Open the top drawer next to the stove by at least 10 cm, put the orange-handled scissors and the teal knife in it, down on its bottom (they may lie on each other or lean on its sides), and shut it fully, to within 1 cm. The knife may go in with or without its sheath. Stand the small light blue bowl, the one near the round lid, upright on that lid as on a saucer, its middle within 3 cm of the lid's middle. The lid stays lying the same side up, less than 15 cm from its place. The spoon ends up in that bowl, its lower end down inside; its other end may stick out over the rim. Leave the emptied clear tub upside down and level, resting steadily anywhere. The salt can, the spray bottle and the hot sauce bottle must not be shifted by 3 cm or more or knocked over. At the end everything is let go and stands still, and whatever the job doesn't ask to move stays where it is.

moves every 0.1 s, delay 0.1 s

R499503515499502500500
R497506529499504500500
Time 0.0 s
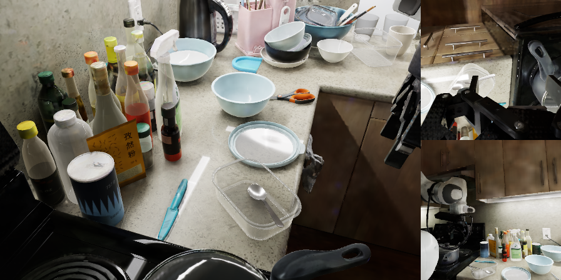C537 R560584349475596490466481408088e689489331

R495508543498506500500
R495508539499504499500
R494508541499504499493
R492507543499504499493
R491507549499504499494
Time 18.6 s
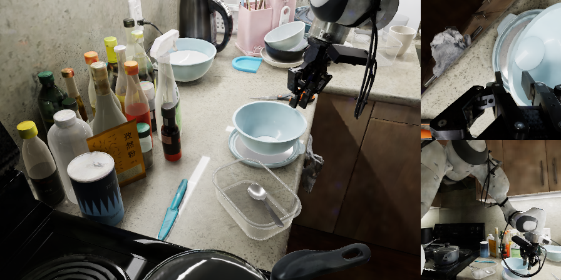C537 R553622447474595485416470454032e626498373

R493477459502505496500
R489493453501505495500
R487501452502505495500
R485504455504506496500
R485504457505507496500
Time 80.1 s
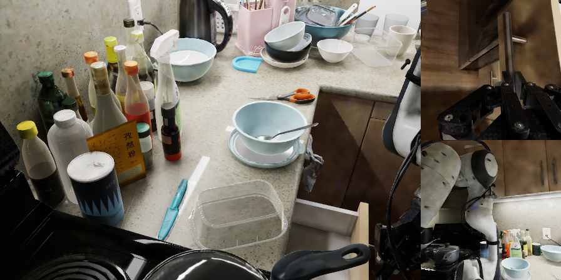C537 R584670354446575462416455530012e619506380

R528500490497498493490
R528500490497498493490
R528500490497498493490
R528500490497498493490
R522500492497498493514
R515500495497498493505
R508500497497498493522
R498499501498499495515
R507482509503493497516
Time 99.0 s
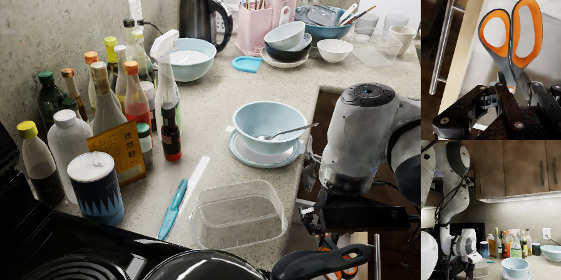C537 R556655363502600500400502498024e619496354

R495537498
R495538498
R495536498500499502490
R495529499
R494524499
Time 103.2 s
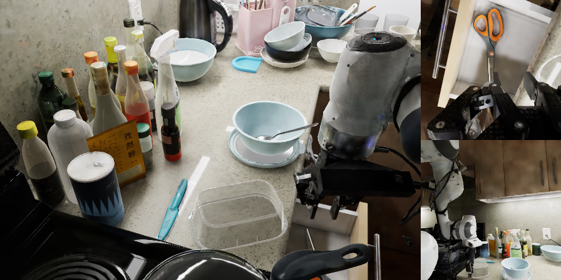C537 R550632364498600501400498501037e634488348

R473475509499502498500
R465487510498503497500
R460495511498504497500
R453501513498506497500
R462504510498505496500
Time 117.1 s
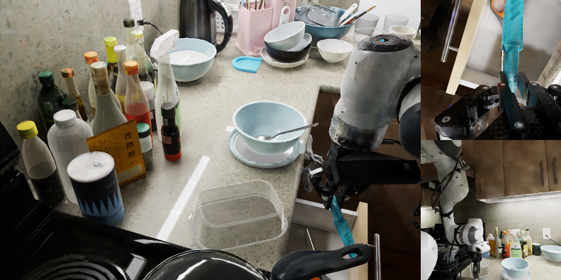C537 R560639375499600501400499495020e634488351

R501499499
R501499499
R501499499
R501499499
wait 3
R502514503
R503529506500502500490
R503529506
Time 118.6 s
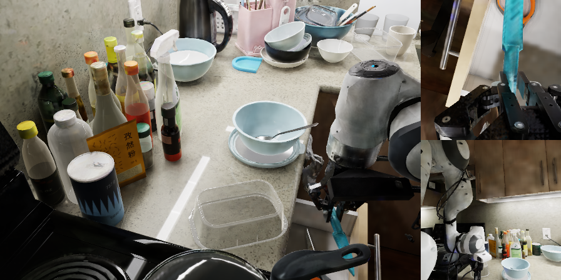C537 R562652376501600499400501498020e623494355

R496541506501498502490
R496539506501497502490
R496536506501498502490
R496529505502498502490
R496525505502499502490
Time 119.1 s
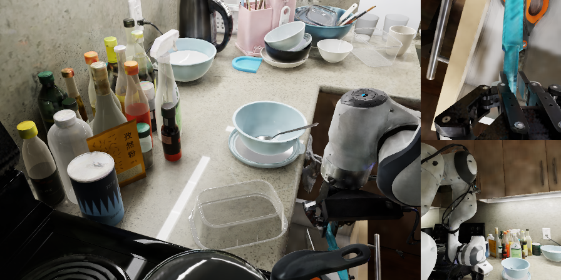C537 R562665376502600499400502496020e612501360

R496521505502499502490
R496518505502499503490
R496516505502499503490
R497513505502499502490
R498512504
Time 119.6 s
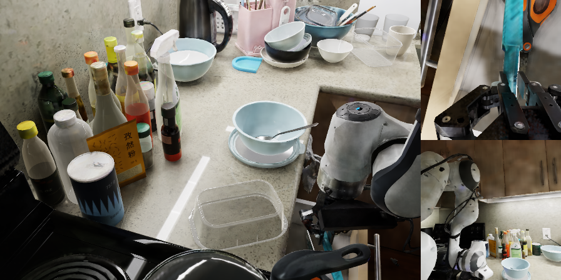C537 R562671377502600499400502496020e607506362

R498512505502499502490
R498513505502499503490
R498512504502499503490
R498509504502500502490
R498506504
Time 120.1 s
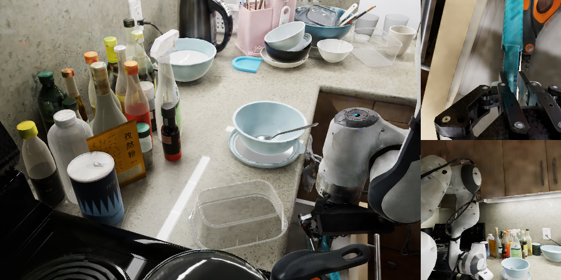C537 R562674377502600498400502496020e605509363

R498504505502500502514
R498503504502500502513
R499503504502500502513
R500503503502499502507
R501503501
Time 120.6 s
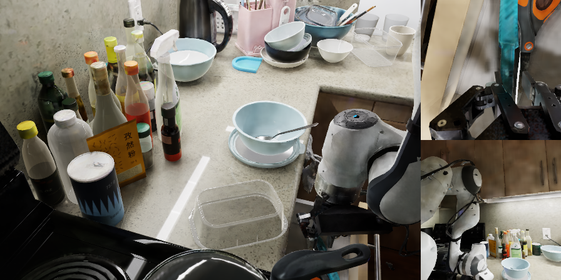C537 R561675378501600499400500496033e604510363

R501502500
R502500499
R502499499
R501498499
R501498500
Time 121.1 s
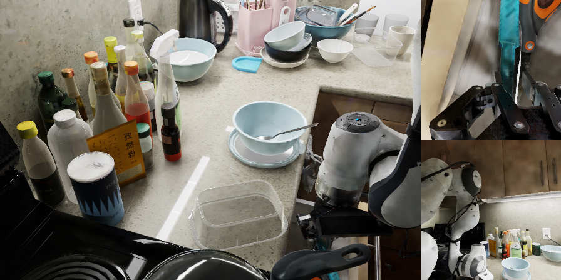C537 R561676378500600500400500495033e603511362

R501498500
R501498500
R501498500
R500498500
R500498500
R500498500
R500498500
R500498500
R500498500
R500498500
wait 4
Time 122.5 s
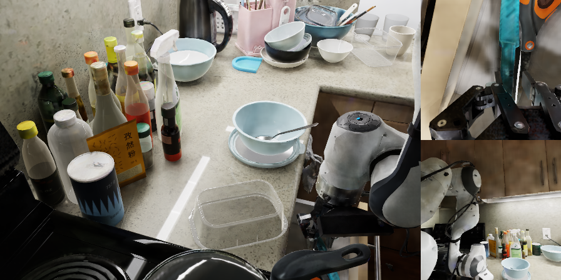C537 R561676378499600501400499495033e604510362

hold
R500483500
R500466500
R501445500500502499500
R503430499499503499500
R507426497499497499500
R512428494499492499500
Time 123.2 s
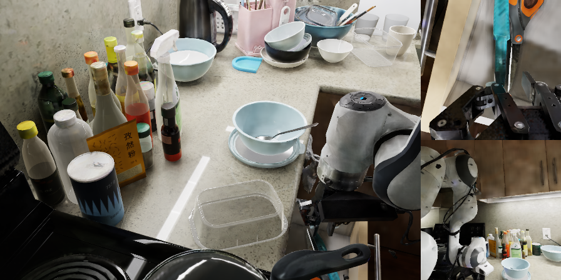C537 R560663379499600501400499495033e613502359

R520443489499484499500
R525457485499479498500
R530476479498476498491
R532490475498474498491
R533498473498474498488
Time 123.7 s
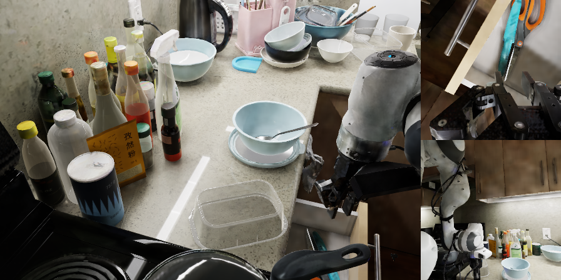C537 R566645374499600500404499473027e631490352

R532502472497474498495
R530502472497474498489
R528501473497474499493
R526501473497474500489
R525500473497474501495
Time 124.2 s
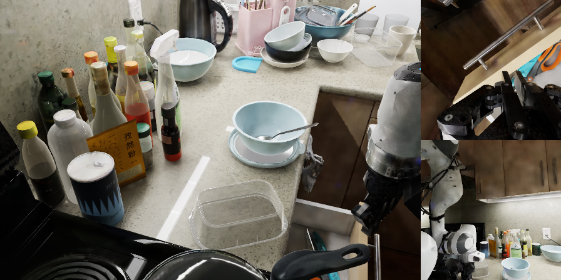C537 R579647364504600498419502441012e637487349

R524502473498475501489
R524504472498475501493
R521513476498474501493
R518521479498474501500
R513533486498476501500
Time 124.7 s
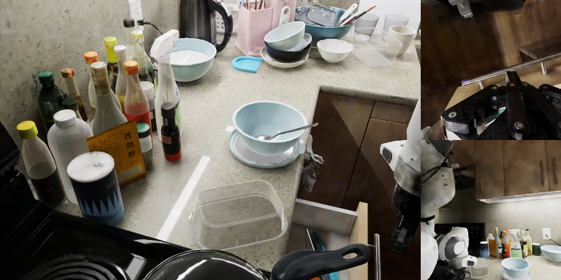C537 R590649355507600497444501417001e639486346

R509544489498478500500
R504541492498484499500
R500547495499490499500
R496551498499493499500
R493544500500496500500
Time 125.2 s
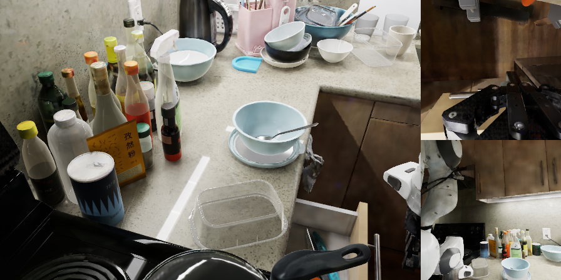C537 R595660352507600497464500407001e627491349

R487543502
R482541505
R471532508
R463524511
R454516515501499502500
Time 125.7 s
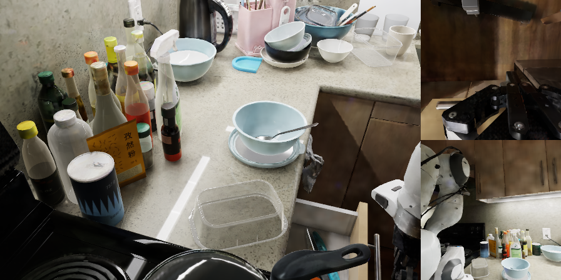C537 R592671352508600497467500406001e611501351

R450511517501499503500
R455509515501499503500
R448508517502500505500
R444507519502500507500
R449507517502500506500
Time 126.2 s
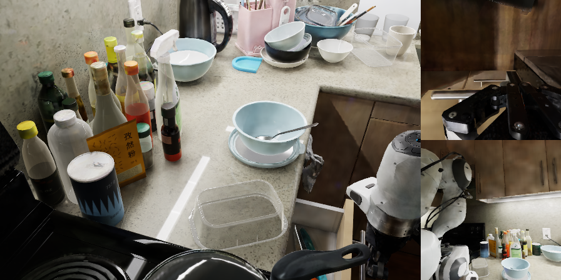C537 R580672356504600498468499405001e608504353

R445507518503500509500
R442507520505500512500
R450507517505500512500
R446508518506500516500
R444508518507500520500
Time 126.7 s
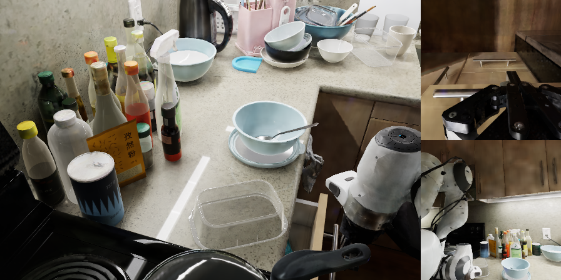C537 R566672361494600502468499405001e605506353

R453508515506500517500
R452508516506501516500
R454508515506501515500
R459508514505501512500
R460507513504501511500
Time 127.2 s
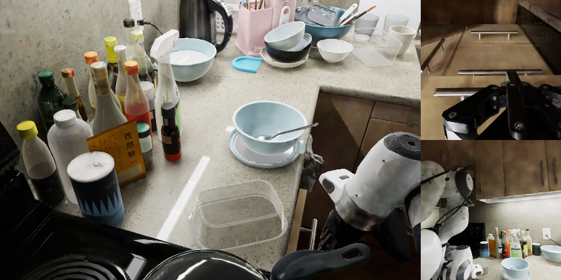C537 R554672365476597507469499405001e599512352

R462507513503502509500
R464506512503502508500
R469506511503502507500
R471506510503502506500
R474506509502502505500
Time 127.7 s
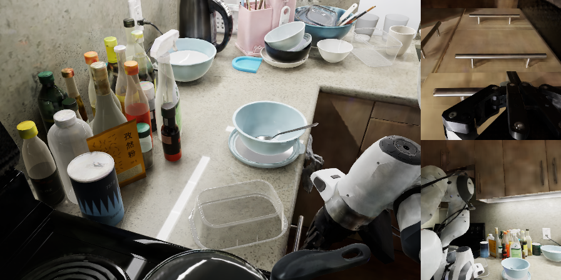C537 R547673368469595509469499405001e597516353

R475505509502502505500
R475505509502502505500
R475505509502502505500
R475505509502502504500
R478505508502502504500
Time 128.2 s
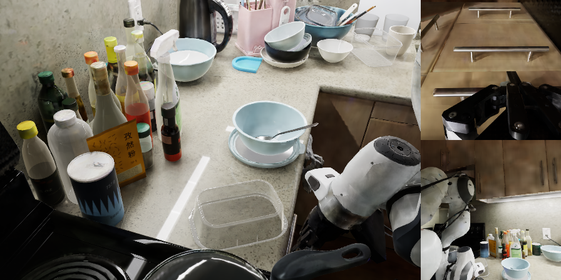C537 R543673369467594510469499405001e596517353

R481505507502502504500
R483505506502502503500
R485505505502501503500
R485505505502501503500
R486505505502501503500
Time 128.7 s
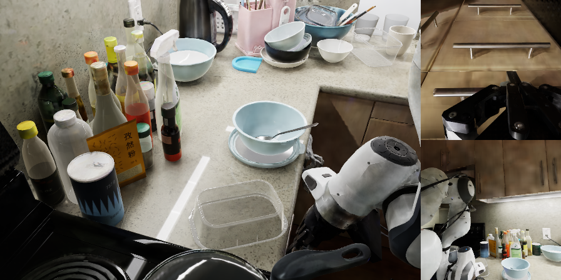C537 R542673370467594510469499405001e595518353

R487505505502501503500
R490504504
R491501504
R492498504
R492497504
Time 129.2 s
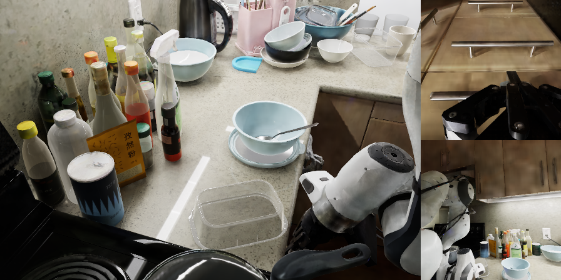C537 R540675370466593512468500405001e594519352

R493496504
R493496504
R506490500500500500500
R520485496499500498500
R529481493499500497500
R539465490498500494523
R547452487496500490523
R550439486495500487540
R551429485495500485540
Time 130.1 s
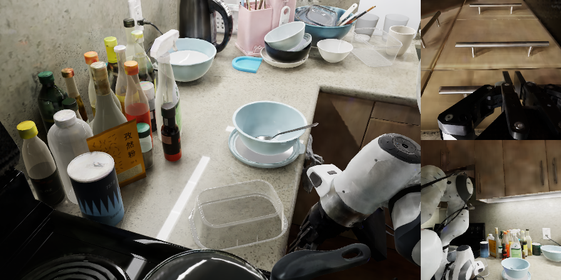C537 R544668369467594511468500405015e599513351

R544443488496500488540
R546442487496500488540
R549443485495499487540
R544458487496499489534
R537471486496499492525
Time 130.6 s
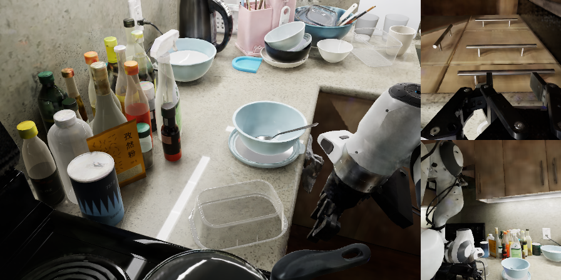C537 R551648368477597509467501406058e620495347

R533487488497499494517
R530499491497500494509
R527504493498500494500
R525504493498500494500
R519501494498500496500
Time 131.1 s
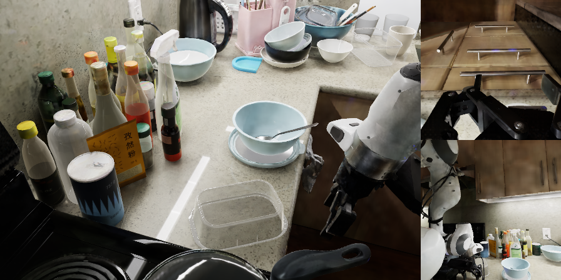C537 R555643366480598507468500405080e630490346

R512498496
R506497498
R502497500
hold
hold
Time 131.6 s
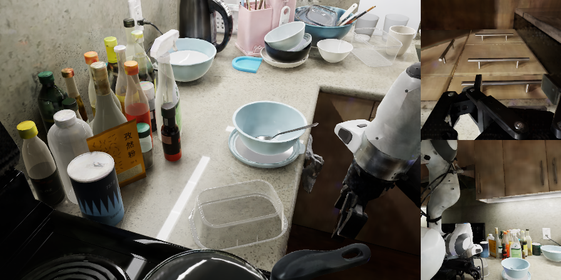C537 R560642365483598505467499405080e633488346

R498502500
R498502500
R498502500
R498502501
R498502501
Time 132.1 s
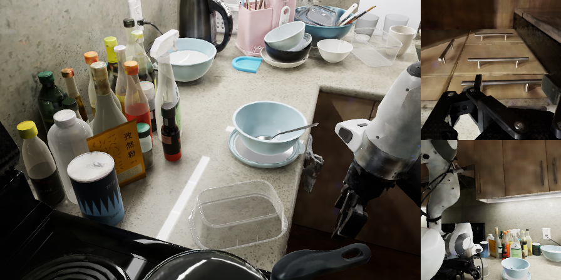C537 R560642365483598505467499405080e633488346

R498502501
R498502501
R498502501
R498502501
R498502501
R499502501
R499502501
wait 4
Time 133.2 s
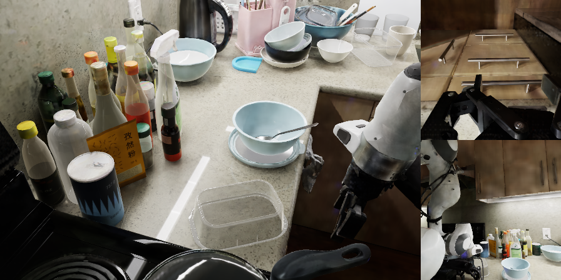C537 R559643365484599505467499405080e632489346

hold
hold
hold
hold
hold
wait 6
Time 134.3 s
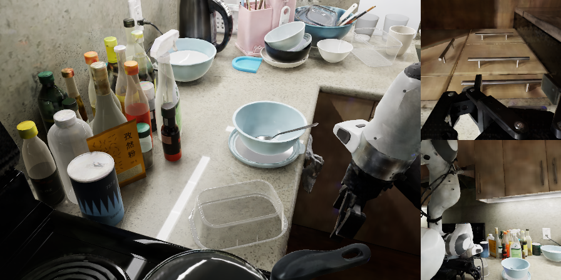C537 R559643365483598505467499406080e632489346

done
